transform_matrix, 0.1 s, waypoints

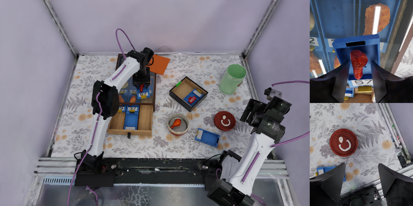R 175 -410 216, 63 -29 -72, -42 -91 0, 64. L 426 97 98, 24 3 -97, 4 -100 -2, 41. Camera -174 -3 966, 49 3 -87, 1 -100 -2
right matrix: 0.648 -0.421 0.634 0.175 -0.301 -0.907 -0.294 -0.410 0.699 0.000 -0.715 0.216; gripper: 0.064
left matrix: 0.971 0.038 0.235 0.426 0.031 -0.999 0.032 0.097 0.236 -0.024 -0.971 0.098; gripper: 0.041

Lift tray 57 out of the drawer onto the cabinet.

right matrix: 0.648 -0.417 0.638 0.176 -0.296 -0.909 -0.294 -0.409 0.702 0.001 -0.712 0.216
left matrix: 0.965 0.045 0.258 0.429 0.040 -0.999 0.026 0.096 0.259 -0.015 -0.966 0.104
